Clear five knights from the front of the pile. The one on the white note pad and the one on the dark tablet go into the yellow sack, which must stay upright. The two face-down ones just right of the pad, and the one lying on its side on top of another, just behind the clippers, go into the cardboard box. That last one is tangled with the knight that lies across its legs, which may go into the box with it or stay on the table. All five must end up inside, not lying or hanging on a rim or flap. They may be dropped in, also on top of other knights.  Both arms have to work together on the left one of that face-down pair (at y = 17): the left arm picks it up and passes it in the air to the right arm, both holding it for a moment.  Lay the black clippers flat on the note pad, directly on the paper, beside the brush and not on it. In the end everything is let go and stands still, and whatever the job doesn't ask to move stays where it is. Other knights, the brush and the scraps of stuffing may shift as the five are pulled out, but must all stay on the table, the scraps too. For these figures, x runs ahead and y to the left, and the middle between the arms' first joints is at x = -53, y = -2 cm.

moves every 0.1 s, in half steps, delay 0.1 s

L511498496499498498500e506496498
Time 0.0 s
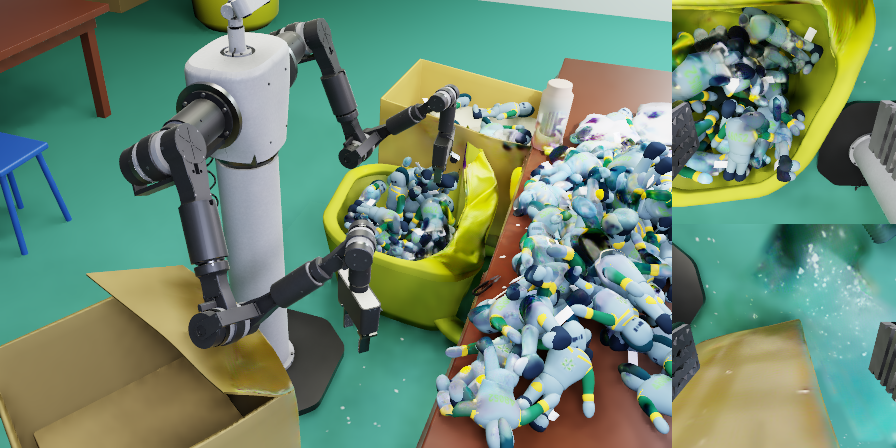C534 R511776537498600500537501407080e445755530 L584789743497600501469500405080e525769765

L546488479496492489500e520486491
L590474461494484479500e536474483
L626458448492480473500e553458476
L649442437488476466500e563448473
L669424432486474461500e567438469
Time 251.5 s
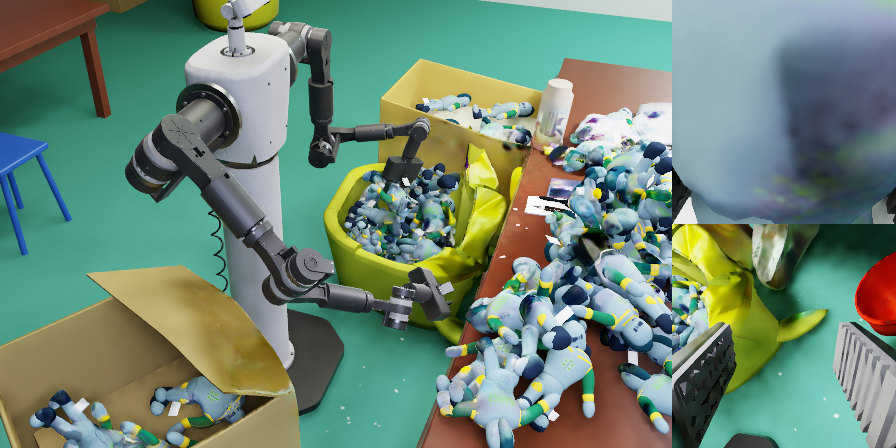C534 R577820627549559564536553423046e471743546 L550835789469595498422473443061e489782790

L504486471519472489490
L502486471517472489490
L504486471517472489490e487508435
L504486469517474489490e488506432
L504484464517472489490
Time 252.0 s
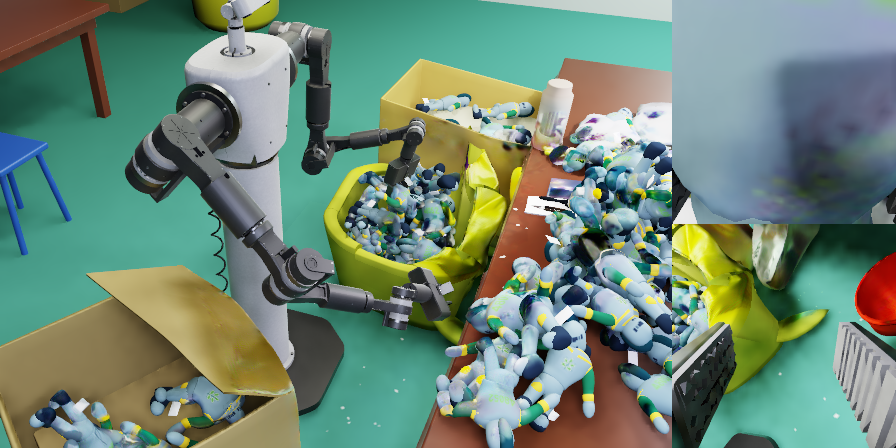C534 R577820627549559564536553423046e471743546 L551831783478597510439495421061e485784778

L504486469519472489490
L504486471519472489490
L501492480509486495490
L500498489
hold
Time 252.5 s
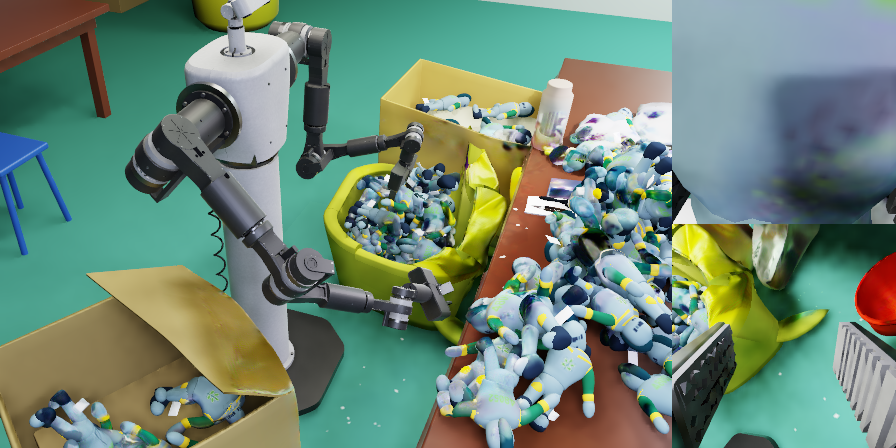C534 R577820627549559564536553423046e471743546 L552829778482597518455509411061e484784768

hold
L504504499502496499490e503500497
L512518498506484498490e507498489
L519536495509470497490e511496479
L524550491512460493490e515494471
L527558486514454493490e516494469
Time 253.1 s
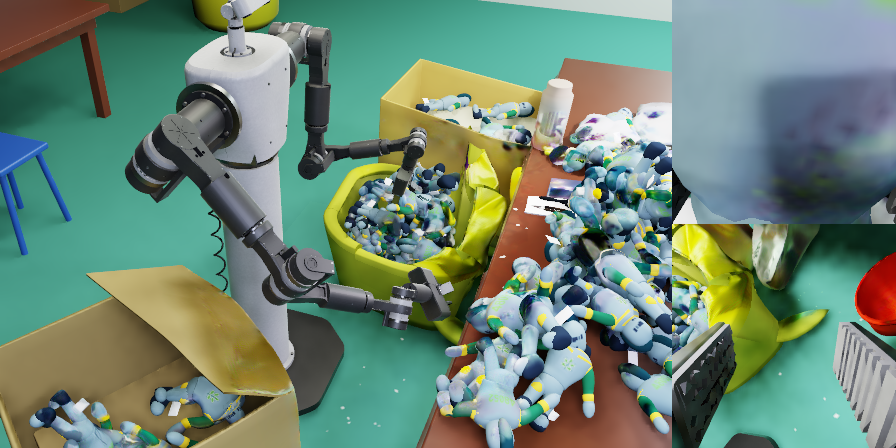C534 R577820627549559564536553423046e471743546 L556835777482596522475517405061e486783765

L524560483514454493490e519492465
L522556484514458491490e517492466
L517552481512462491490e516492469
L510542481509472495490e515492476
L506526487506484498490e509494484
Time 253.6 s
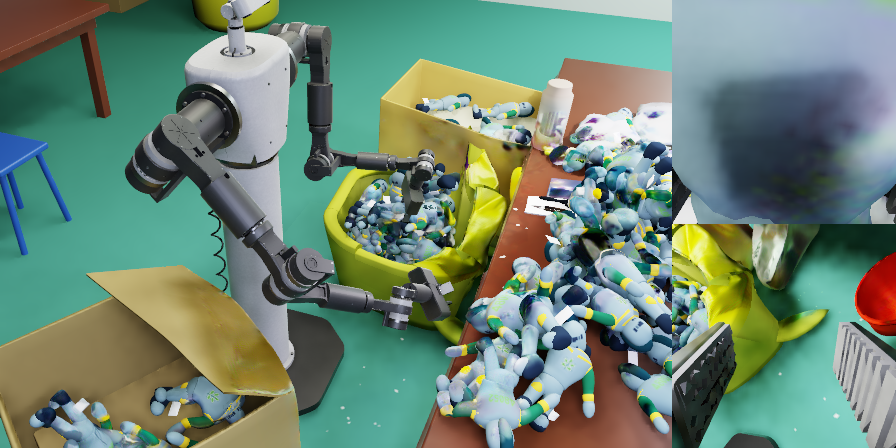C534 R577820627549559564536553423046e471743546 L561849773481595527513529405061e489782758

L501508496e504498494
hold
hold
hold
hold
L500500500500500500519
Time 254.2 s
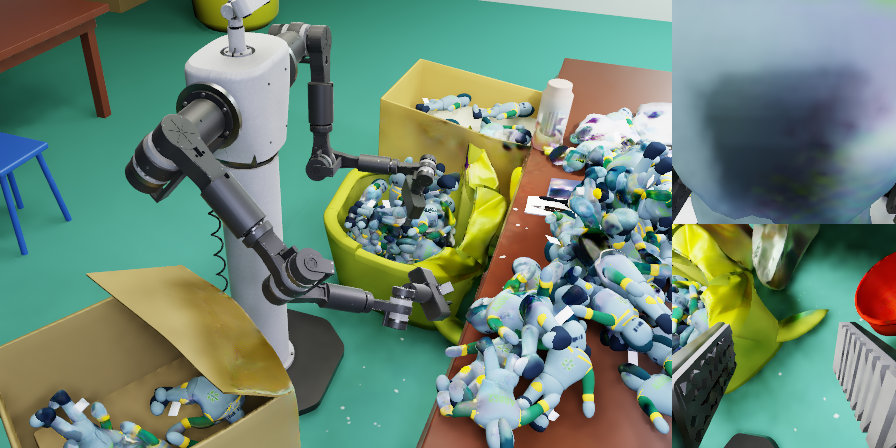C534 R577820627549559564536553423046e471743546 L561851773480594527515530406061e490781756

L500500500500500500519
L500500500500500500513
hold
hold
hold
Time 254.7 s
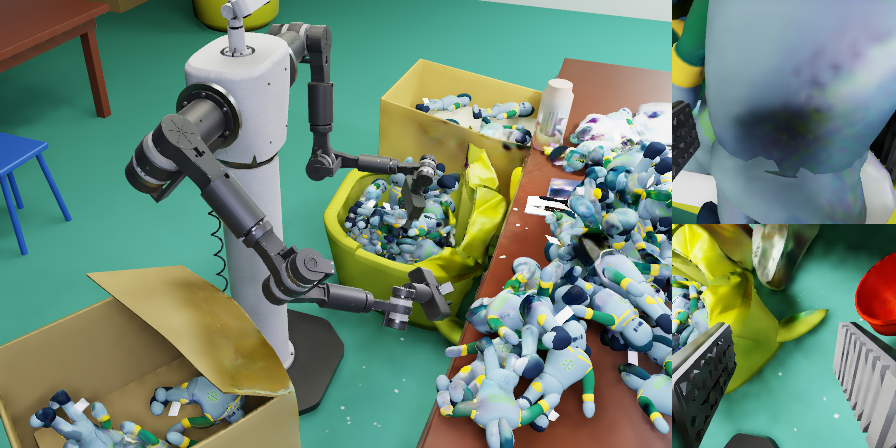C534 R577820627549559564536553423046e471743546 L561851773480594527515530406080e490781756

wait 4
R499500498500500500535 L502490495
R500500500500500500535 L505478492
R500500500500500500519 L508472493
L508474493e507504525
L507474491e510506533
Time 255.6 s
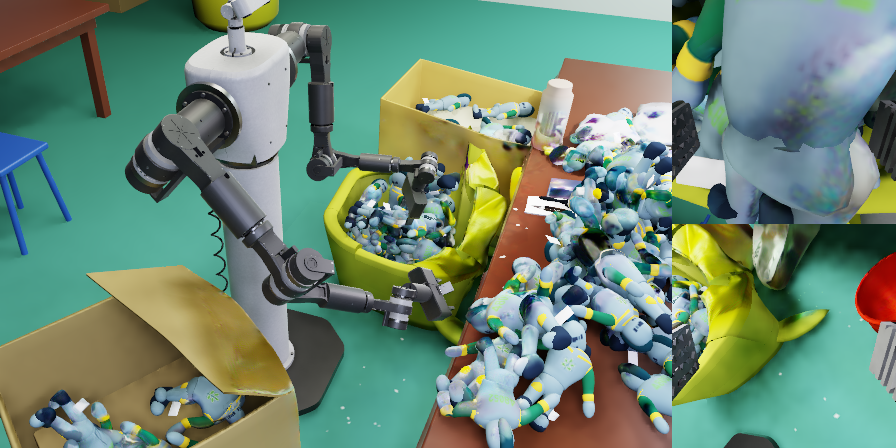C534 R577820627549559564536553423081e471743546 L562846770480594526516529406080e491781756

L506478498
L506478498
L506474494
L507472491e511500519
L507472491e513502523
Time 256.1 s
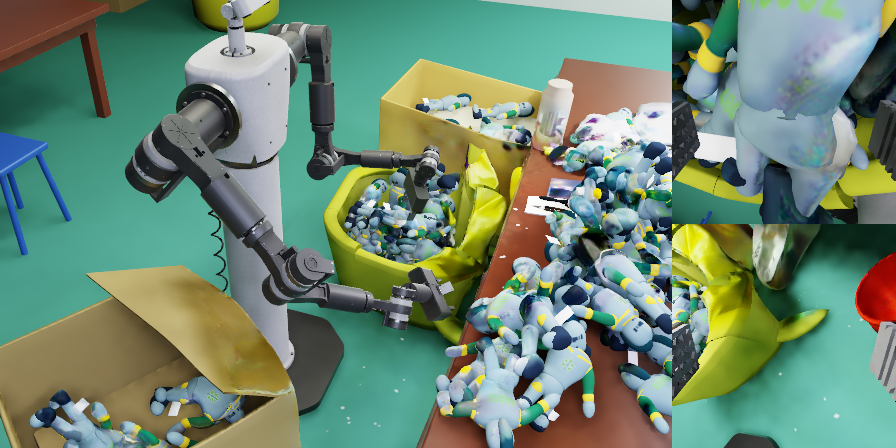C534 R577820627549559564536553423081e471743546 L563839768480594526516530406080e494781759

L509474497
L507478495
L508478493
L507476491497500499500e512500515
L509472490e512500517
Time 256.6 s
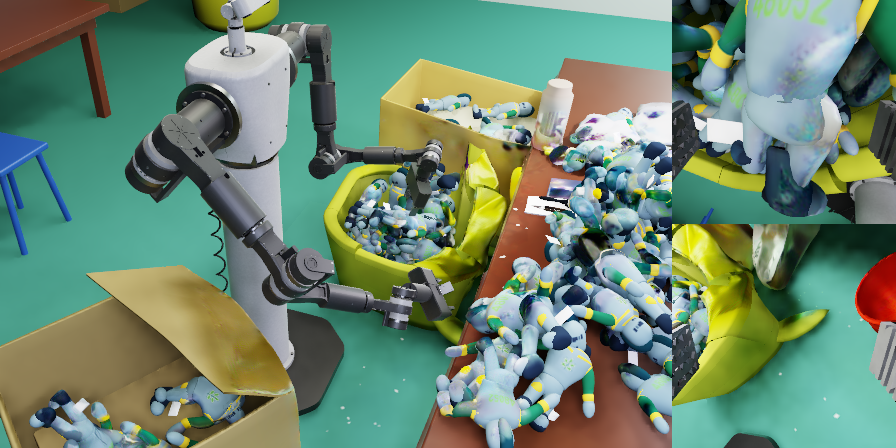C534 R577820627549559564536553423081e471743546 L565833766480595526516529406080e496781761

L509472495
L509474490499502498500
L509474490
L504484494
L505484492499502498500e509500512
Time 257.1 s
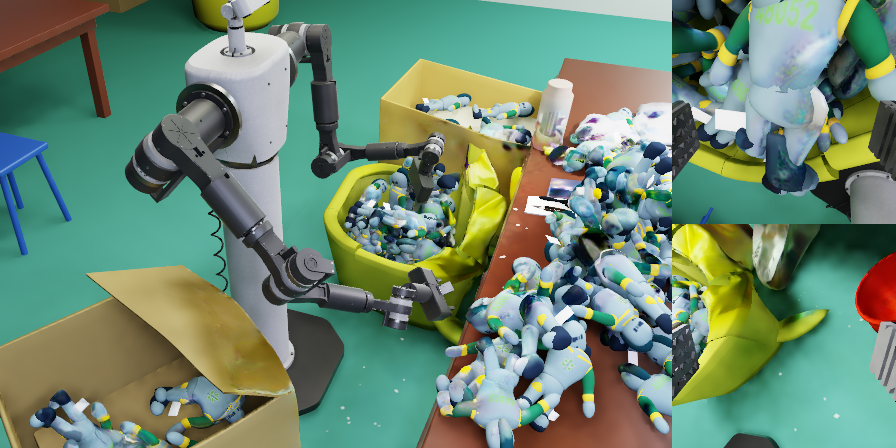C534 R577820627549559564536553423081e471743546 L567827765481595526516529406080e499780762

L508478486e513498512
L511476490497504499500
L510476488
L510476488497502497500
L510476486
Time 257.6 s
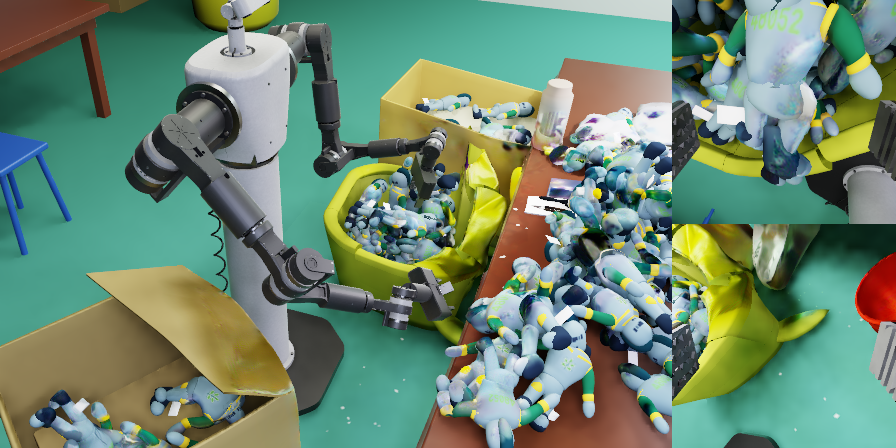C534 R577820627549559564536553423081e471743546 L569821762483595524514527405080e502779762

L508478486499502498500
L509478484497504497500
L509478484497504497500e513496506
L511478483497504497500e515496507
L512478485
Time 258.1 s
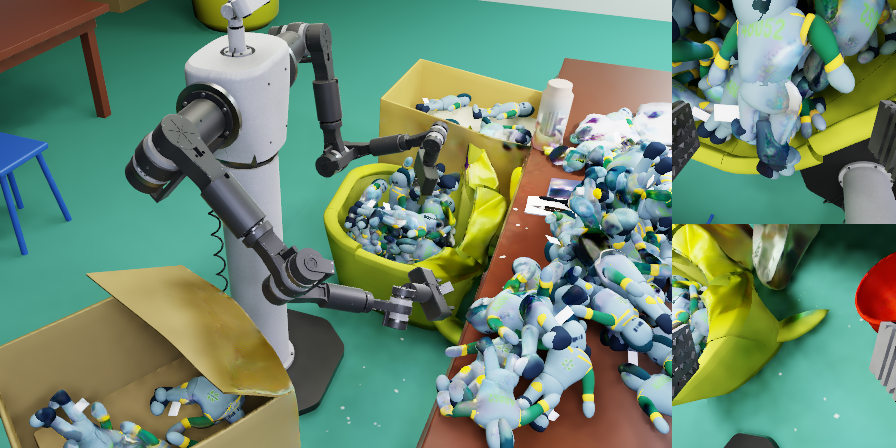C534 R577820627549559564536553423081e471743546 L570816758486596522512524404080e505778761

L511476483497504497500
L511478483495504498500
L509478484495504498500
L508482486
L508484486
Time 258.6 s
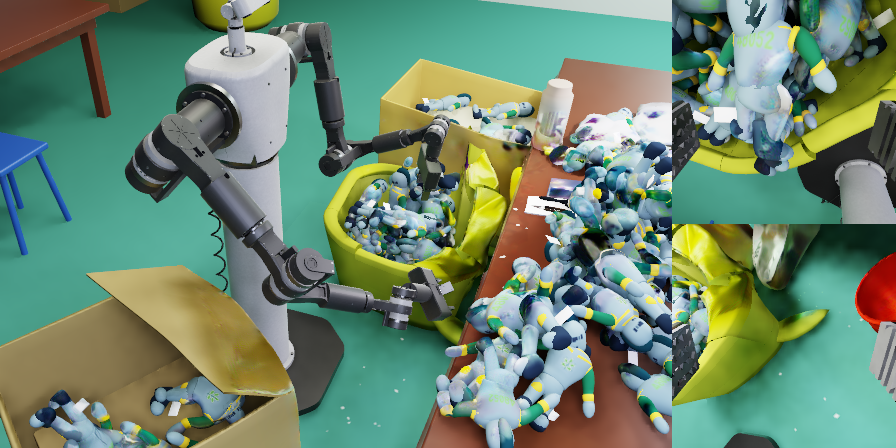C534 R577820627549559564536553423081e471743546 L573810754488597520510521403080e508777760

L509480484497504497500
L511478483496504495500e514494503
L511478483497504497500e516494503
L512478485
L511478483497504497500
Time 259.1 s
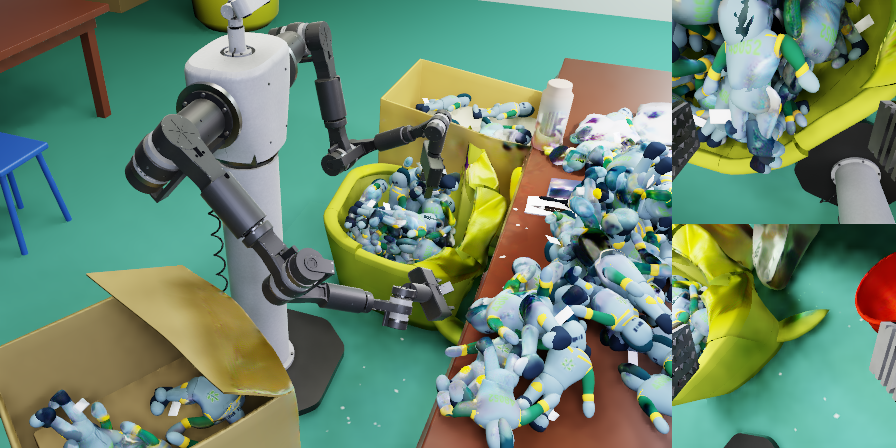C534 R577820627549559564536553423081e471743546 L575805750491598518507519402080e511776759

L511478483495504498500
L507482489
L508482486497502497500
L509480484497504497500
L511478483497504497500
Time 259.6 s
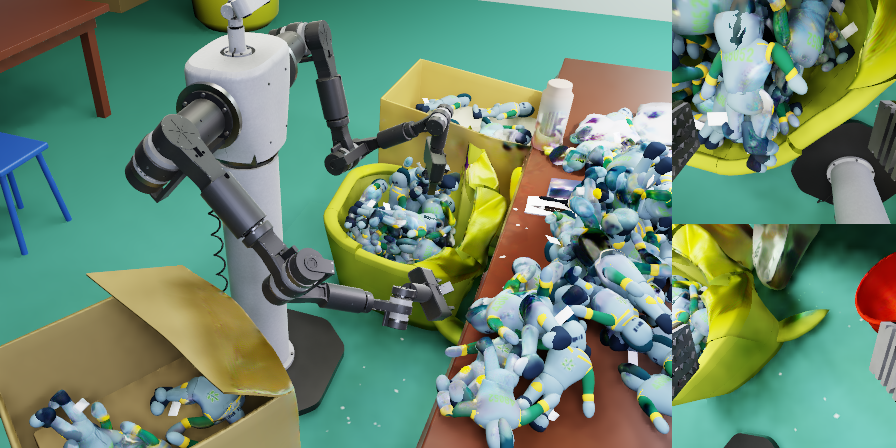C534 R577820627549559564536553423081e471743546 L577800746493599515505515401080e514774757

L511478483497504497500
L508478482497504497500e516492503
L508478482e518492502
L512478487497504497500
L510482488
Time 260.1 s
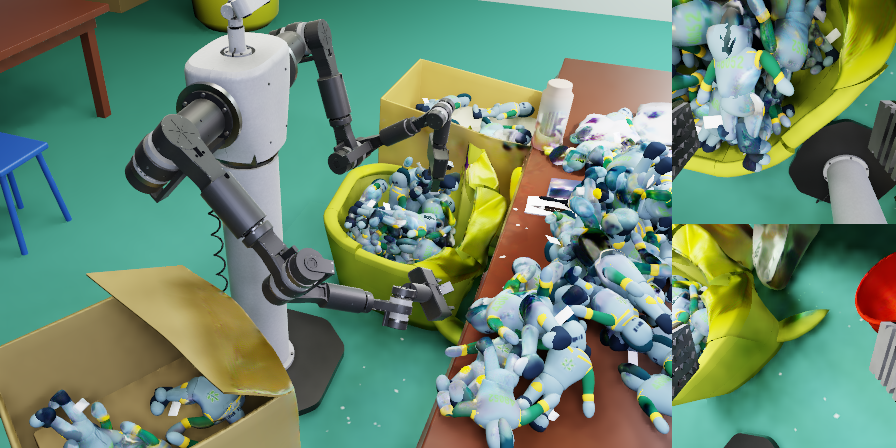C534 R577820627549559564536553423081e471743546 L580794741496599512502512401080e517772755

L508482486497502499500
L509480484497504497500
L511478483497504497500
L509478484497504497500
L510476481497504497500
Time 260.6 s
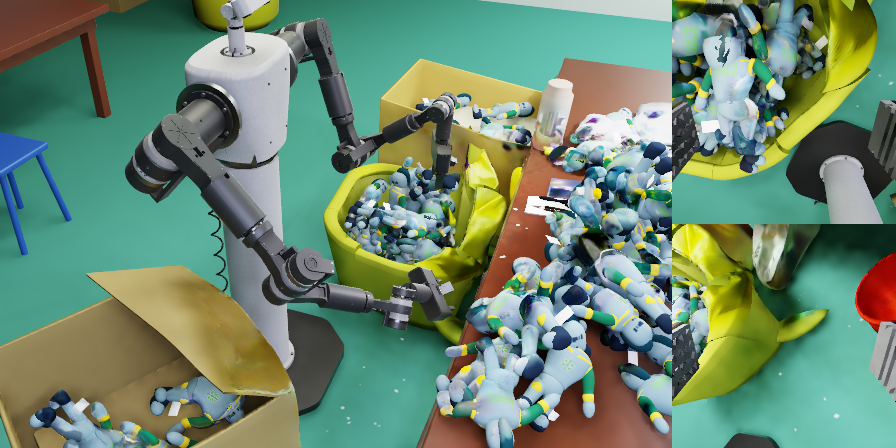C534 R577820627549559564536553423081e471743546 L582789738498600510500510400080e520770753

L511476483497504497500
L510476481497504497500e517490500
L508484486e515492505
L509482490497502499500
L510480486497504497500
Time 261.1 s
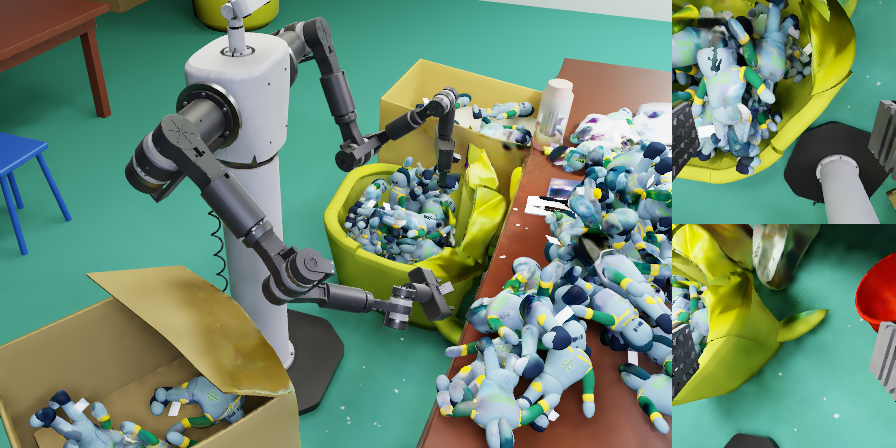C534 R577820627549559564536553423081e471743546 L584784733500600507497507400080e524767752

L511478483497504497500
L509478484497504497500
L508476482495504498500
L510476481495504498500
L511478483
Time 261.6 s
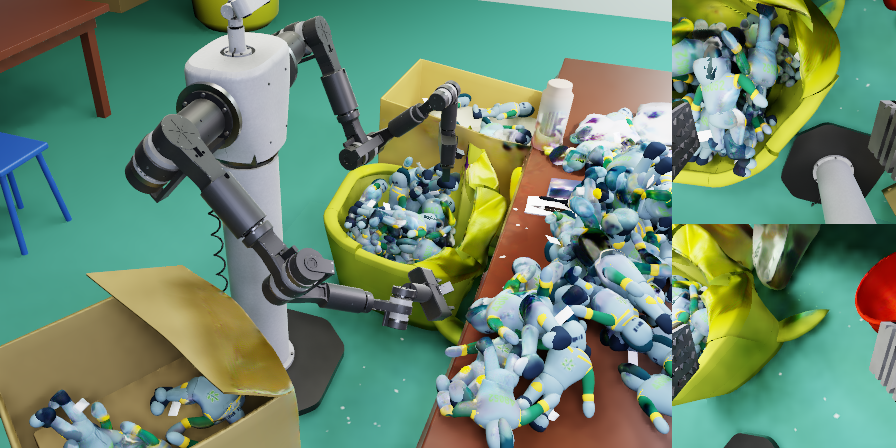C534 R577820627549559564536553423081e471743546 L587779729503600503494503400080e527765750

L509482488499502498500
L507484489497502497500e514492508
L506486487e514494510
L507486491499504498500
L507486491
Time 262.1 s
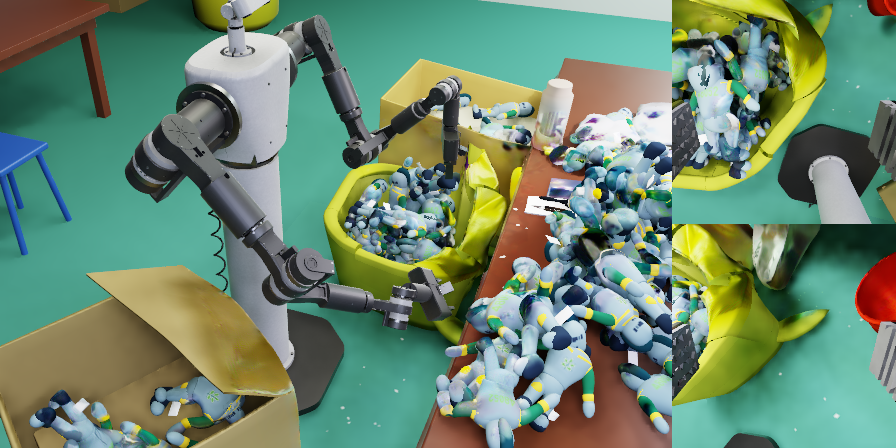C534 R577820627549559564536553423081e471743546 L588774726505600501492501400080e530762749

L505488492497502499500
L504488492
L504490494
L504492494499502498500
L504492494
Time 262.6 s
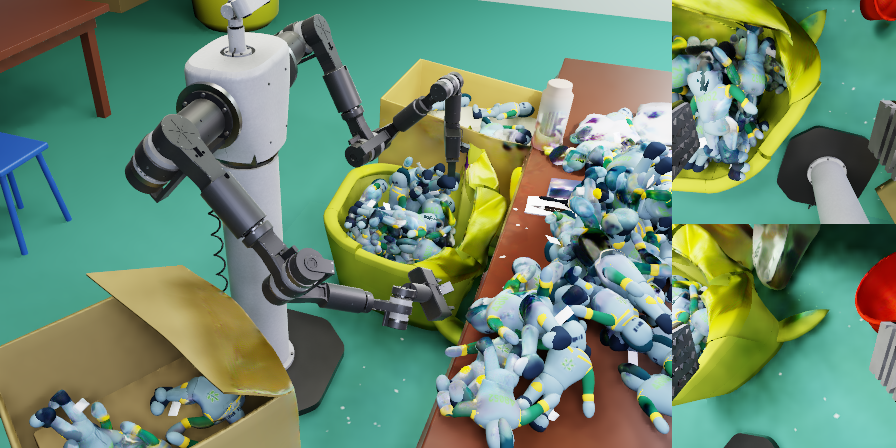C534 R577820627549559564536553423081e471743546 L590772724506600500491500400080e532761749

L502492495
L502492495497502499500e508496510
L502494495e509498512
L504496499
L503496497
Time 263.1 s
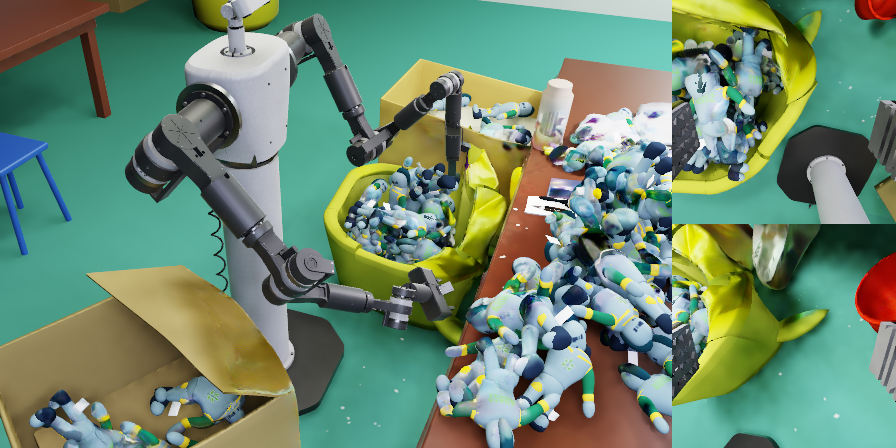C534 R577820627549559564536553423081e471743546 L590770723506600498489499401080e533760749

L501496497
L501496497
L503496497
L503496497499502498500
L501496497
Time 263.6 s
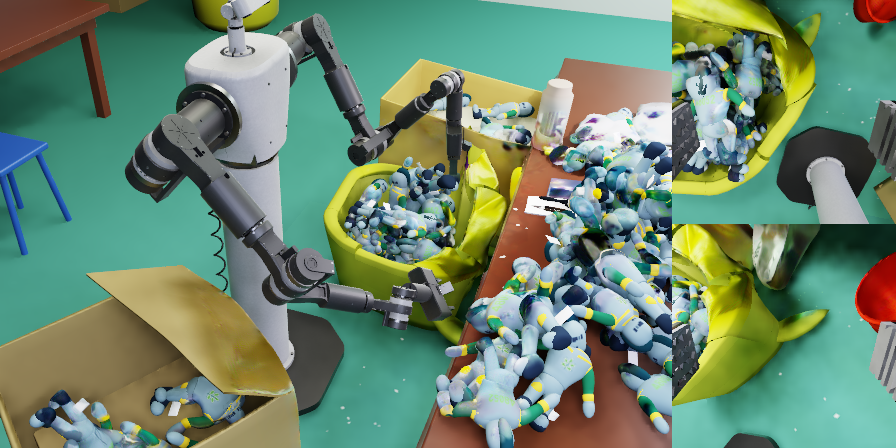C534 R577820627549559564536553423081e471743546 L591769722506600498489499401080e534759749

L501496497
L501496497e508498510
L501496497e509498512
L504496501
L504496499497500499500
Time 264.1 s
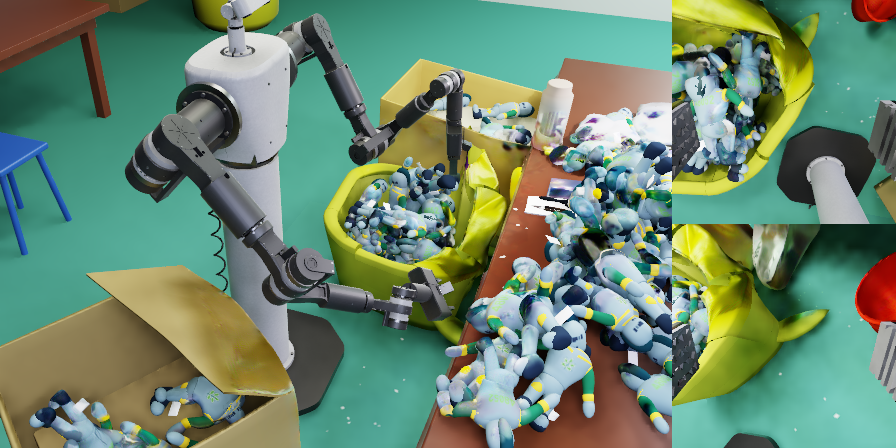C534 R577820627549559564536553423081e471743546 L591768721507600498489499401080e535759750

L501496497
hold
hold
hold
hold
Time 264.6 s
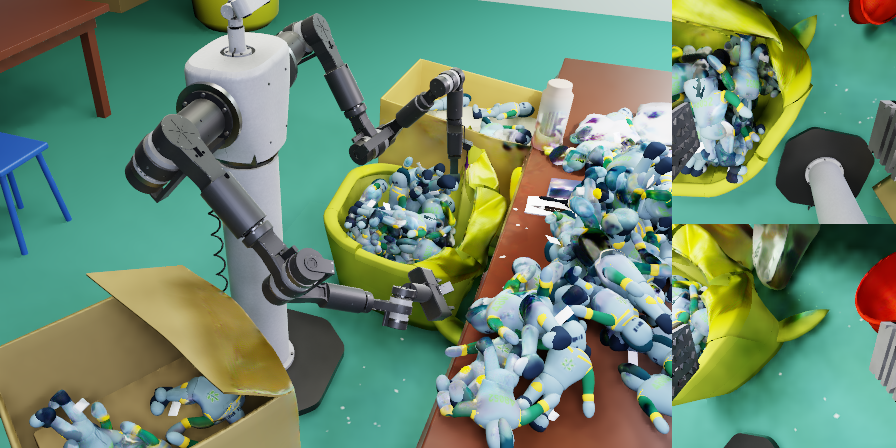C534 R577820627549559564536553423081e471743546 L591768721507600497489498401080e535758750

hold
hold
hold
hold
hold
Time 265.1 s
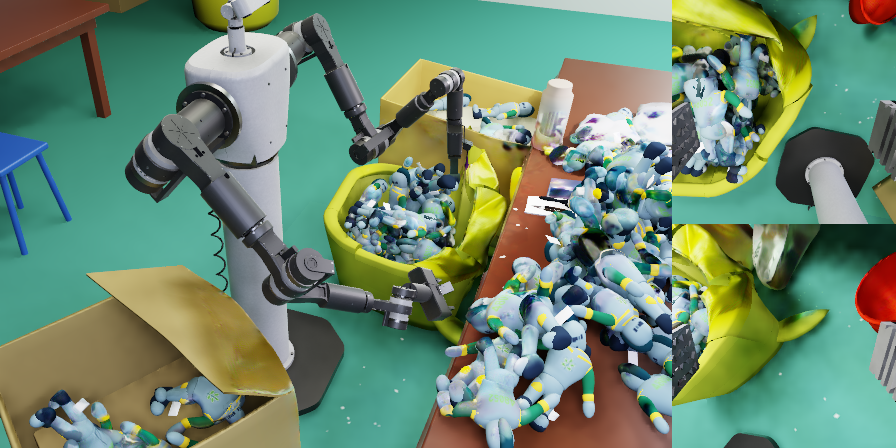C534 R577820627549559564536553423081e471743546 L591768721507600497489498401080e535758750

hold
hold
hold
hold
hold
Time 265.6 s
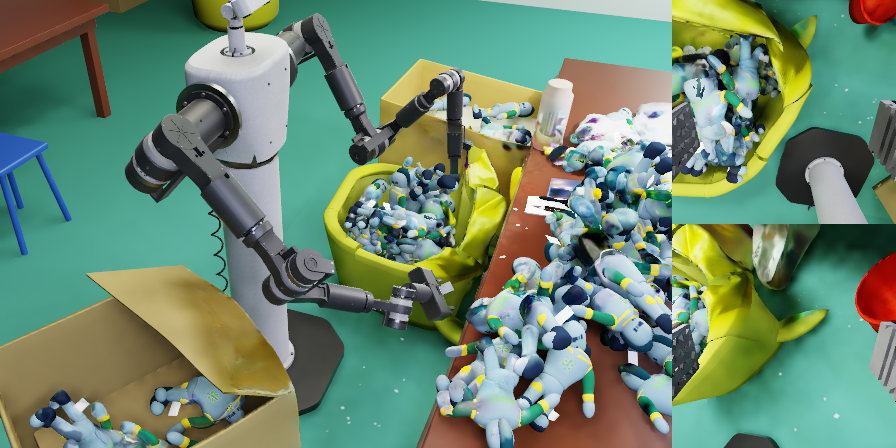C534 R577820627549559564536553423081e471743546 L591768721507600497489498401080e535758750

done
